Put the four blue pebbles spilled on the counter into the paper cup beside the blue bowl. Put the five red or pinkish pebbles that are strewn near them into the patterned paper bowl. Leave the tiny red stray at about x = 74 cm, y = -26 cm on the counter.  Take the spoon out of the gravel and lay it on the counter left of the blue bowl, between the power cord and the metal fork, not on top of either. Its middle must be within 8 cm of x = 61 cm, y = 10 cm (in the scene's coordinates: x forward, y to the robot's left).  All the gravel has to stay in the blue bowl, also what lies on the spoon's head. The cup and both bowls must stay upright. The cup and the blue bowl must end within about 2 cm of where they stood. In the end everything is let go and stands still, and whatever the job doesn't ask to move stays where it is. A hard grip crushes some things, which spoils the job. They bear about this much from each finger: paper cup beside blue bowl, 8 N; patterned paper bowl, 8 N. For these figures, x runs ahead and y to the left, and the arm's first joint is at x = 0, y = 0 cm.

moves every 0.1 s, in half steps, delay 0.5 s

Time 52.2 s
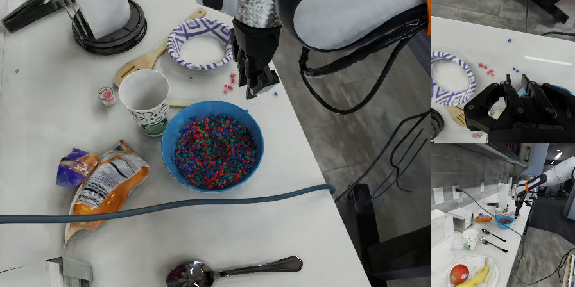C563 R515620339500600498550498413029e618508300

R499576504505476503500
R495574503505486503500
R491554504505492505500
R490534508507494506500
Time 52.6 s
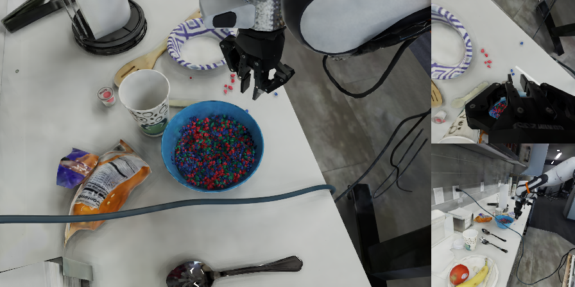C563 R517621339501600497580497440024e618508301

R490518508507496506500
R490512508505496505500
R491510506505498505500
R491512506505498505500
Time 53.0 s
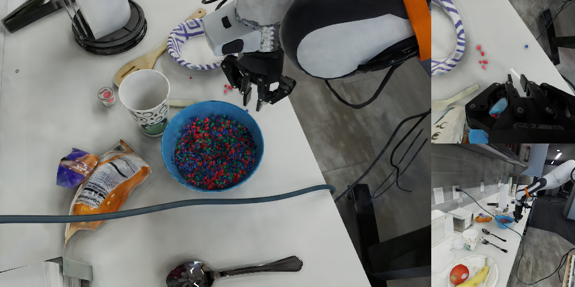C563 R519630338503600497587496450024e616510302

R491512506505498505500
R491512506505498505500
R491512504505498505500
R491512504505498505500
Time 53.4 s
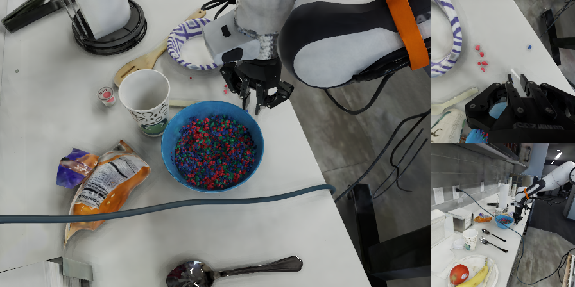C563 R518633338502600497587497451024e615511303

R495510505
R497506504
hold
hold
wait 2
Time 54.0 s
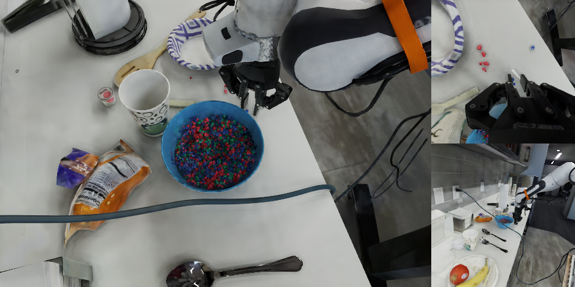C563 R518634339500600499588499453024e615511303

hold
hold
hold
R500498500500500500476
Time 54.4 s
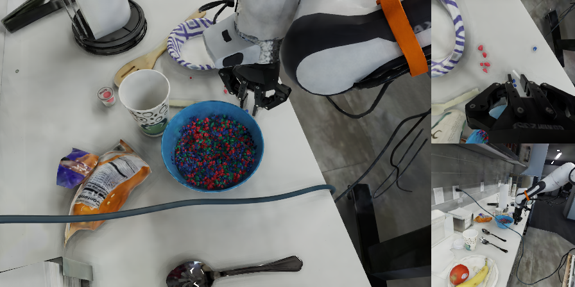C563 R517635339500600499588500453024e615511304

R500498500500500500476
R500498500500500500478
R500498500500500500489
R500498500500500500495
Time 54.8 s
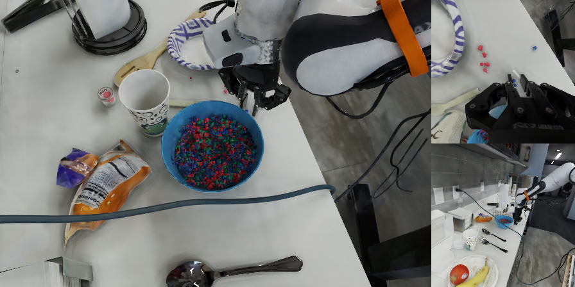C563 R517635339500600499588500452024e615511303

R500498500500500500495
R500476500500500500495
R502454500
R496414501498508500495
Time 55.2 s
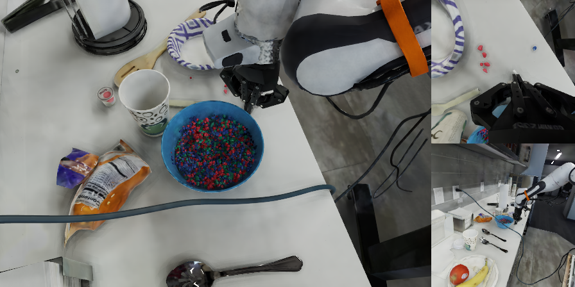C563 R517635339500600499588500452005e615511303

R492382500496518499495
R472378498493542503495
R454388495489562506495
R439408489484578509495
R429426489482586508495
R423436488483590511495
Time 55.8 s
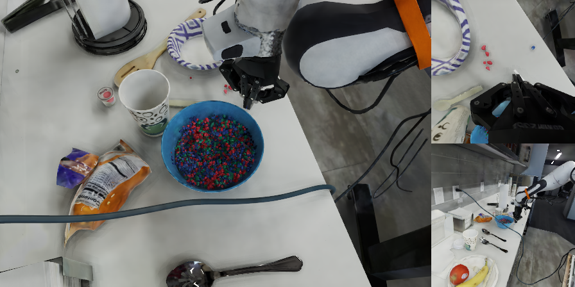C563 R516629339499600500587501450005e617510303

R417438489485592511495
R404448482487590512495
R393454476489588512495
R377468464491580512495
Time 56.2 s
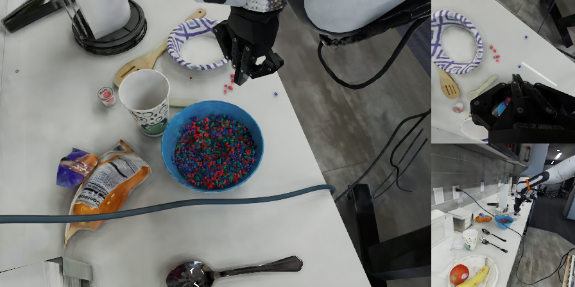C563 R510612340494600498567503426005e620507301

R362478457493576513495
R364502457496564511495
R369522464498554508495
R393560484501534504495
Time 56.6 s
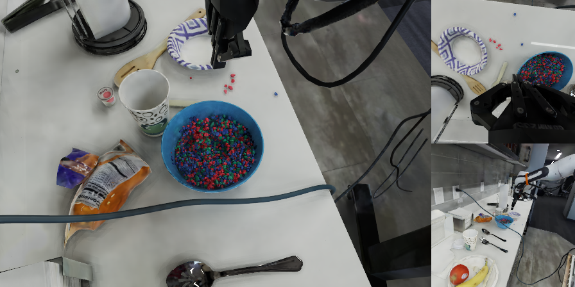C563 R499601339485599499526503404005e618508299

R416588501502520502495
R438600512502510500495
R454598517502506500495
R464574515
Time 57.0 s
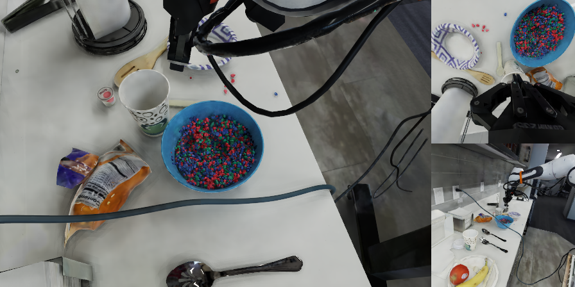C563 R483595331478598502489500401005e611513297

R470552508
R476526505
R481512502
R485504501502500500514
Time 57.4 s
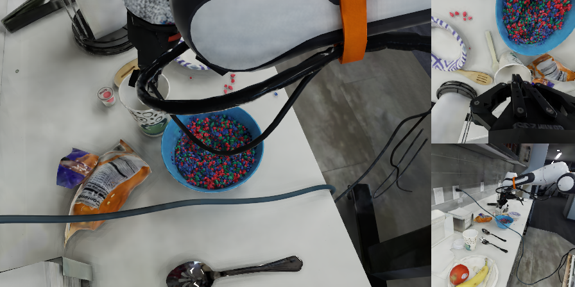C563 R472608330477597504476499403005e601522296

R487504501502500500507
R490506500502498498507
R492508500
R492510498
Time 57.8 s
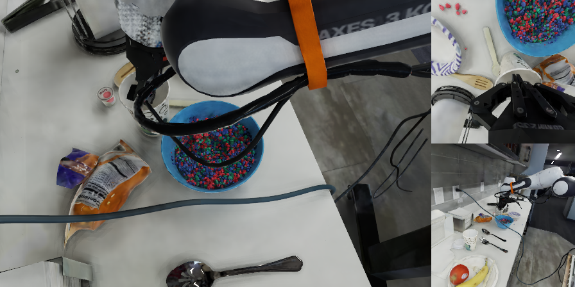C563 R470614331477597505476499403005e598527297

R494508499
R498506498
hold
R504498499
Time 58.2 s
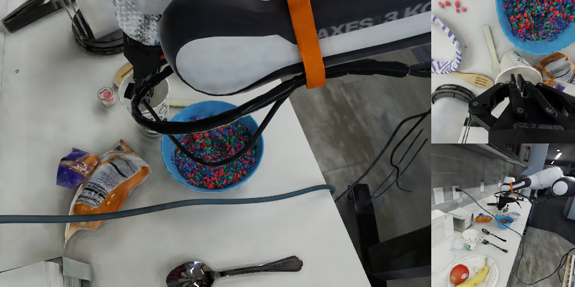C563 R469613331477597505476499403012e598528297

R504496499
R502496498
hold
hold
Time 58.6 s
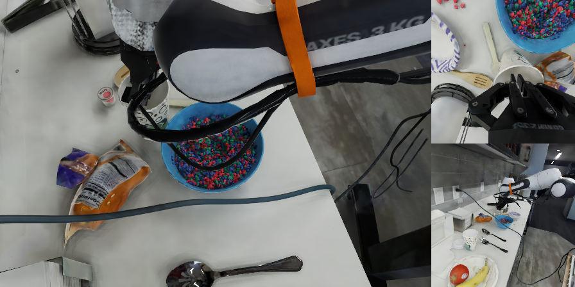C563 R468615331477597506476501403012e597529297

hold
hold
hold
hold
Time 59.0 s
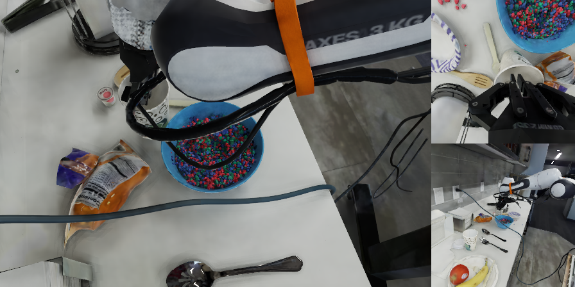C563 R468615331478597506476501403012e597529297

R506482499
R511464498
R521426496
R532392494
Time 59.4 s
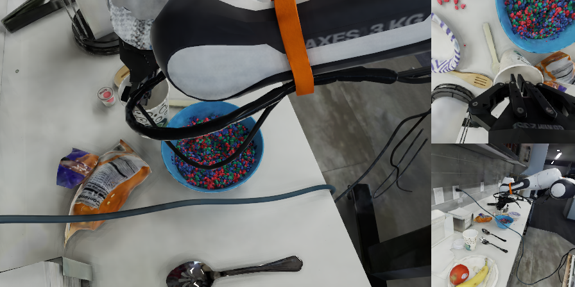C563 R468614331478597506476500403012e597529297

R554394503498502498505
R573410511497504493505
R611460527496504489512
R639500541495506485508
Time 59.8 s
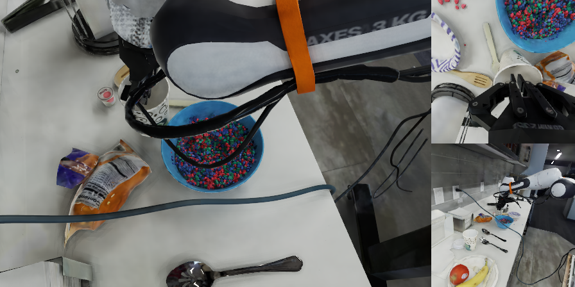C563 R468612331477597506477500403012e598527296

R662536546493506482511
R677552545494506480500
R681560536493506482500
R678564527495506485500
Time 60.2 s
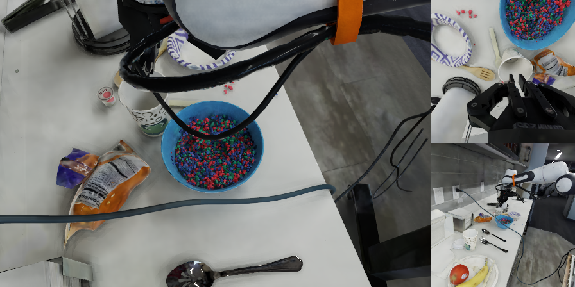C563 R473598332479598505476500403018e602521296

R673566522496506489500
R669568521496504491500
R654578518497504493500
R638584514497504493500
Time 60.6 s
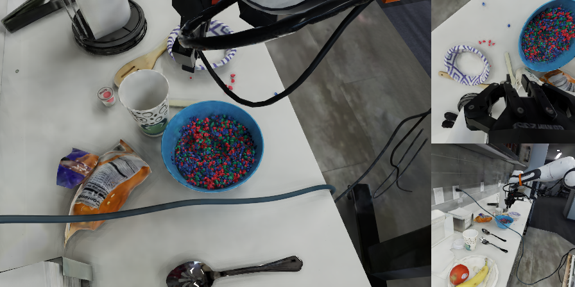C563 R493602341489599503472500404029e611513297

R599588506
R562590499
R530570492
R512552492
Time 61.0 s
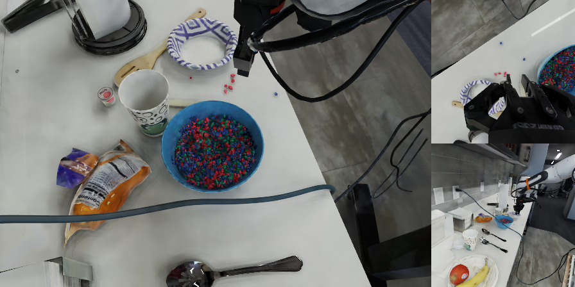C563 R519615348499600500469500405029e619506298

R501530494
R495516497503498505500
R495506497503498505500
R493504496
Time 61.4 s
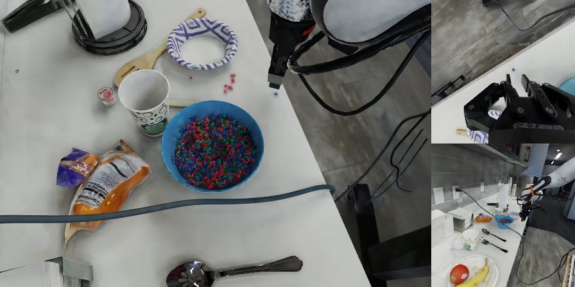C563 R532628349502600499468499405029e622505299

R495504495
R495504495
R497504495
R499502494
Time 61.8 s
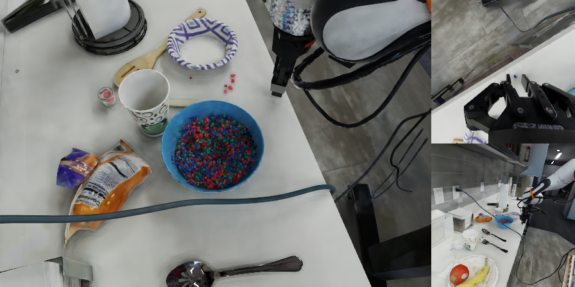C563 R533631349502600499468500405029e621505299

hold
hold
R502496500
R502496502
